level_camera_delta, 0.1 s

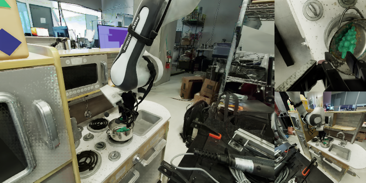R -37 360 534, -5 100 5, -56 -7 83, 30. Camera 549, 1 36 93, 100 -3 0

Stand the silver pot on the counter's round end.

R493504490501521499499
